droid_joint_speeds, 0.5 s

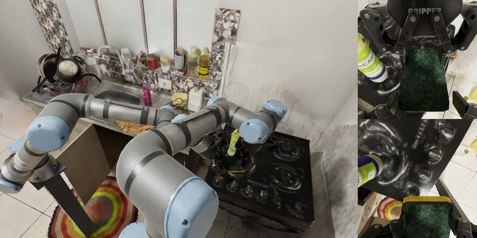R joints -98 -97 -95 -88 100 43, 470 -516 898, -15 19 -97, -79 -61 1, 66. L joints -145 -135 -58 -40 91 -2, 431 -469 899, 37 -48 -80, -79 -61 0, 88. Camera -116 -616 1628, 62 43 -66, 57 -82 0

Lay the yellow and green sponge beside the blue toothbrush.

[0.00, 0.00, 0.00, 0.00, 0.00, 0.00, 0.70, 0.00, -0.02, 0.03, -0.01, 0.00, 0.00, 0.00]
